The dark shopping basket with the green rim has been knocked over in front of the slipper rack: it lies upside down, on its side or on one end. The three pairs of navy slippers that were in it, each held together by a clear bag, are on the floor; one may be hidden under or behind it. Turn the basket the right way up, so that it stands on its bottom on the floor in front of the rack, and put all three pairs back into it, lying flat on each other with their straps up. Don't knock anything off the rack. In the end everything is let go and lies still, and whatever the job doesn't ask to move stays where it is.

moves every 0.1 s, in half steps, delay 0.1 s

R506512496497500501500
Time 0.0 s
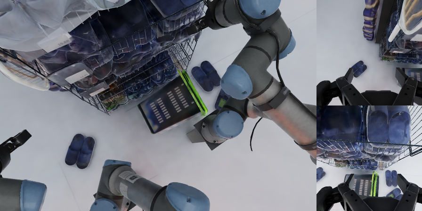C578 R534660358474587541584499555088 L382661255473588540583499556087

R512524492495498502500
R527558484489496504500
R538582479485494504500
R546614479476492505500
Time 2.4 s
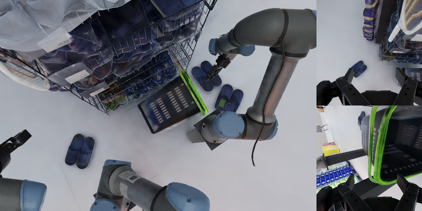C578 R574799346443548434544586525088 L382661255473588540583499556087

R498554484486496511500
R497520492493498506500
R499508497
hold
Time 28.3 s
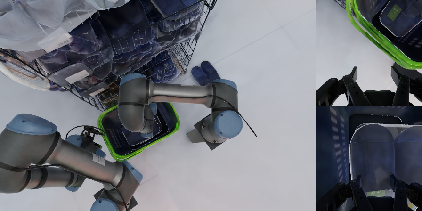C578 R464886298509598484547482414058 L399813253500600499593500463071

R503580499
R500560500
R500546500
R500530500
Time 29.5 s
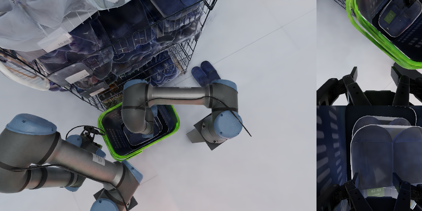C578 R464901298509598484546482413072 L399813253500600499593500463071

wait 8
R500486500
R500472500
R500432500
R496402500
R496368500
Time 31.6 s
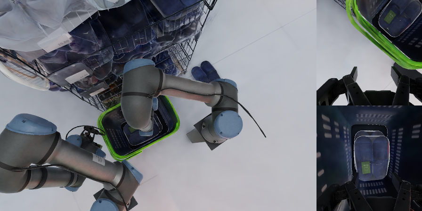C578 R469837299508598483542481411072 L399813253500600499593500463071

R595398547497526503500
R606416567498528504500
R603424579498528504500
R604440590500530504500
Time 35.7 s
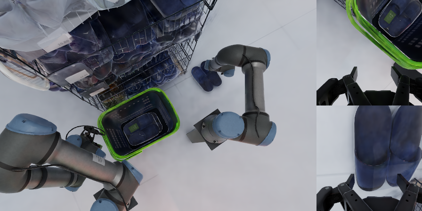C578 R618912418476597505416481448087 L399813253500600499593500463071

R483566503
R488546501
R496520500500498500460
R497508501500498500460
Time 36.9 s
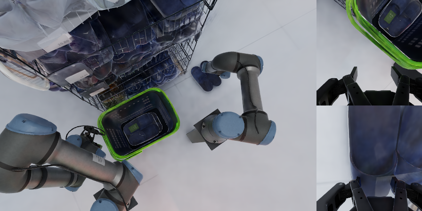C578 R615921419475597505417481448059 L399813253500600499593500463071

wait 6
R506490492501496498490
R514480484501492498490
R525452463501480498490
R531428450501472498490
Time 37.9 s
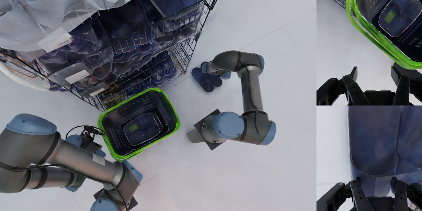C578 R618917413476597503421482442059 L399813253500600499593500463071

R521398428500464500490
R506386422500464500490
R485376417500466500490
R472378420500468500490
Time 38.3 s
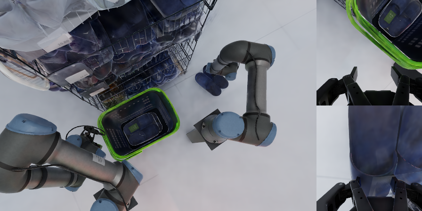C578 R619899400476597497434481427059 L399813253500600499593500463071

R455380423500472500490
R449380427502472501490
R439380436502474501490
R434380442500474500490
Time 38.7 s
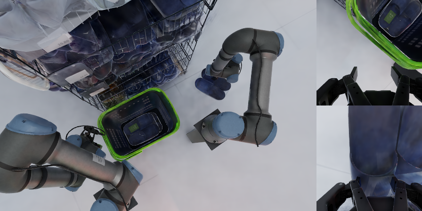C578 R610878385476597493448481417059 L399813253500600499593500463071

R423382451500476500490
R418382453500476500490
R414384457502476501490
R410384460502476501490
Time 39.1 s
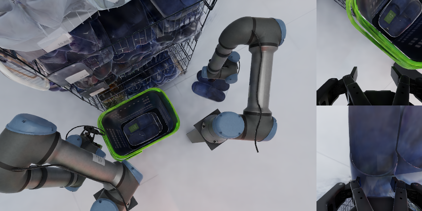C578 R595856376477597489461480410059 L399813253500600499593500463071

R410386462502476501490
R408386461500476500490
R409388459500476500490
R406390456499476502490
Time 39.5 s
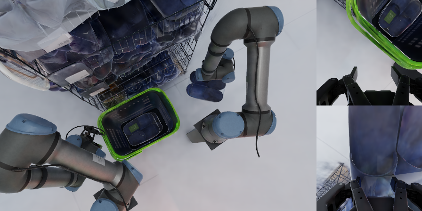C578 R578836368479597485476480405059 L399813253500600499593500463071

R404392455501476503490
R401394452501478503490
R397400450501478503490
R396406447499476502490
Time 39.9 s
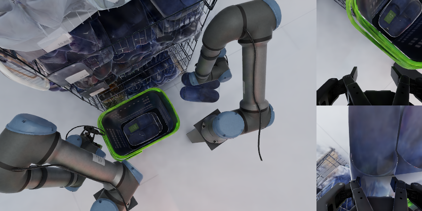C578 R561817359480596482490480402059 L399813253500600499593500463071

R388422442499474502490
R381432438502476501490
R374456433502476501490
R370468433503476499490
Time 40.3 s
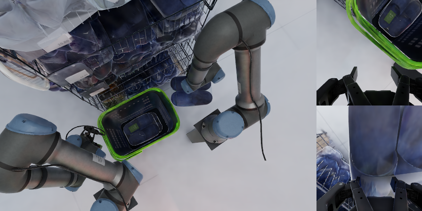C578 R536804346483596479508480402059 L399813253500600499593500463071

R370484429501476498490
R369488426501476498490
R371496425501478498490
R369498425500478500490
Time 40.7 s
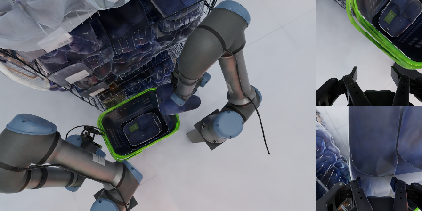C578 R516802334488597477520480404059 L399813253500600499593500463071

R370502423502480501490
R372506419502480501490
R373510415502480501490
R375512416500480500490
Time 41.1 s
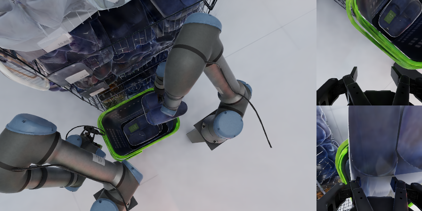C578 R492803319490597477533481407059 L399813253500600499593500463071

R379514413500482500490
R379516413500484500490
R392516419502486501490
R403516427502486501490
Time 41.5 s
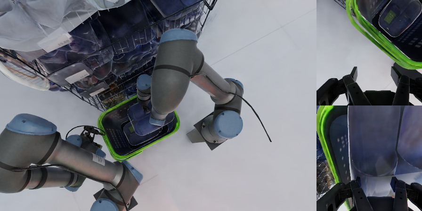C578 R468806302493597476543481412059 L399813253500600499593500463071

R433512448502490501490
R454508464499494502490
R480502487
R490500493
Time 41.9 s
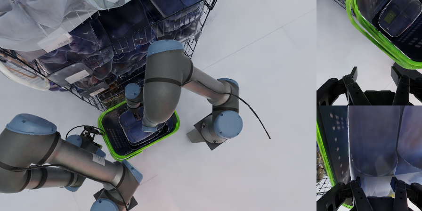C578 R461808296493597476547482413059 L399813253500600499593500463071

hold
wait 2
R499520502
R499540502
R502576501
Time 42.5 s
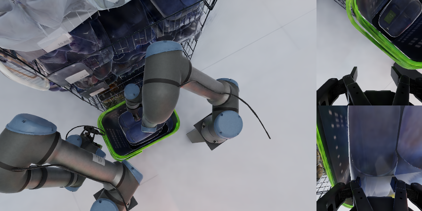C578 R461811296493597476547482413059 L399813253500600499593500463071

R500596500
R502632501
R500650500
R503668499
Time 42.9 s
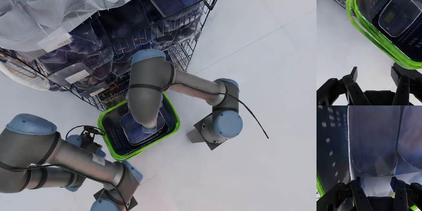C578 R461836296493597476547482413058 L399813253500600499593500463071

R500670500
R503660499
R503648499
R503626499
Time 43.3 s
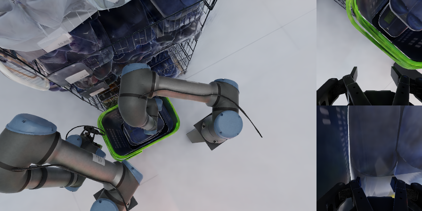C578 R461865296493597476547482413058 L399813253500600499593500463071

R500614500
R500592500
R501580498
R501558498
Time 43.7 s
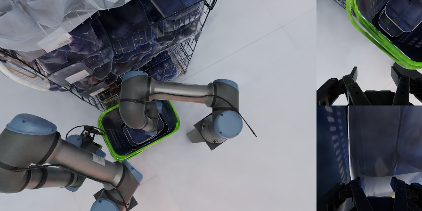C578 R461880296493597476547482413058 L399813253500600499593500463071

R501546498
R500530500
R500524500
R500512500500500500514
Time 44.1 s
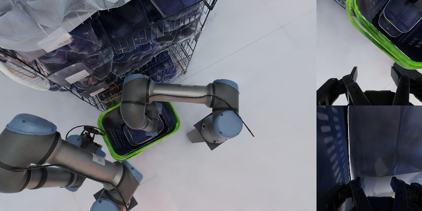C578 R461887296493597476547482413058 L399813253500600499593500463071

R503506499501500498513
R503500499501500498513
R503500499500500500510
hold
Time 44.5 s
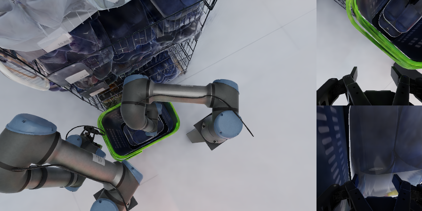C578 R461888296494597476546482413071 L399813253500600499593500463071

hold
hold
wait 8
R499486502
R499472502
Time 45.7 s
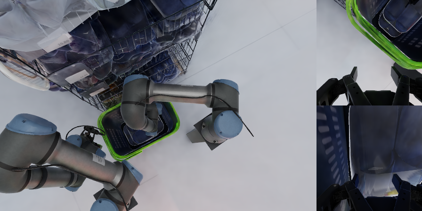C578 R461887296493597476547482413072 L399813253500600499593500463071

R497432501
R496404498
R496370500
R496358500
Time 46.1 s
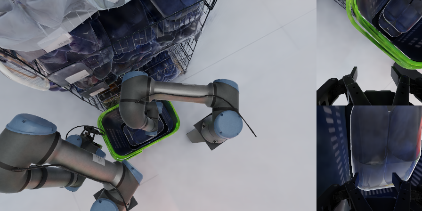C578 R461872296493597476547482413072 L399813253500600499593500463071

R496348500502500501516
R496348500502500501516
R496348500500500500516
R496348498
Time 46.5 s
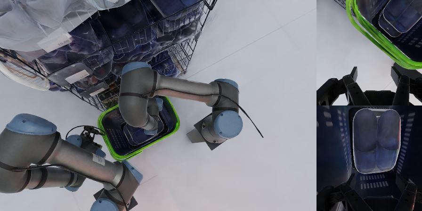C578 R461845296493597477547482413087 L399813253500600499593500463071

R496362498
R496376498
R496414498
R498440499
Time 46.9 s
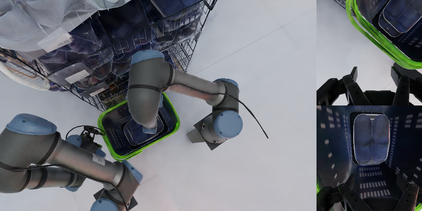C578 R461821296493597476547482413087 L399813253500600499593500463071

R498476499
R498488499
hold
hold
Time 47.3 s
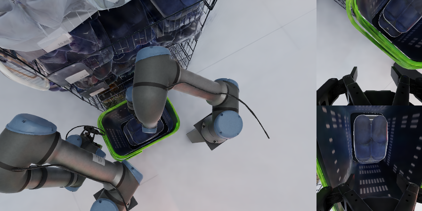C578 R461819296493597476547482413087 L399813253500600499593500463071

hold
hold
hold
hold
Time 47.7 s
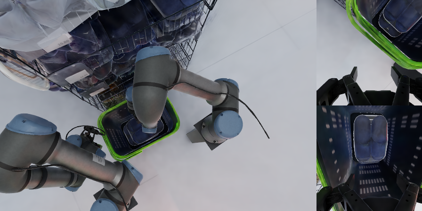C578 R461819296493597476547482413087 L399813253500600499593500463071

hold
hold
hold
hold
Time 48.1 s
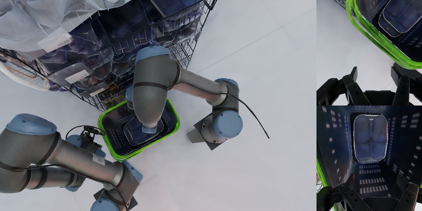C578 R461819296493597476547482413087 L399813253500600499593500463071

hold
hold
hold
hold
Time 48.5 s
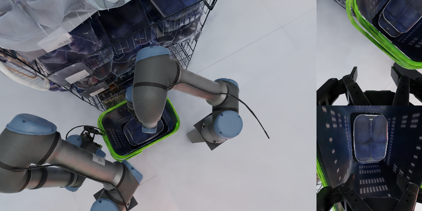C578 R461819296493597476547482413087 L399813253500600499593500463071

done
